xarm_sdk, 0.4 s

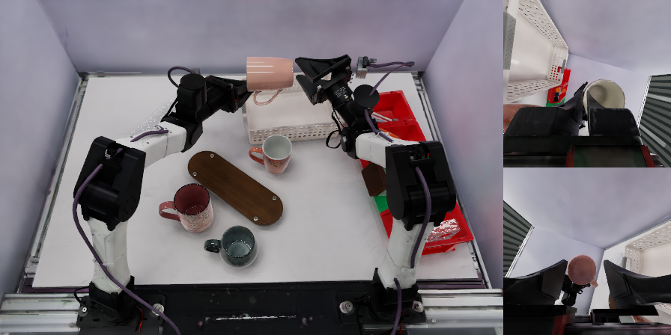R 522 -133 263, 84 51 18, 29 -14 -95, 77. L 516 -3 218, 76 -63 -16, 25 5 97, 9. Camera -173 2 946, 52 -1 -86, -1 -100 0
right.set_servo_cartesian([522.2, -133.2, 262.7, -79.1, -15.1, -61.8])
right.set_gripper_position(711)
left.set_servo_cartesian([515.6, -3.4, 217.8, 99.6, 11.5, 52.4])
left.set_gripper_position(87)

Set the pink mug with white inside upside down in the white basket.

right.set_servo_cartesian([521.5, -131.8, 260.5, -79.2, -14.9, -61.4])
right.set_gripper_position(846)
left.set_servo_cartesian([516.2, -2.1, 216.4, 100.0, 11.4, 52.6])
left.set_gripper_position(0)
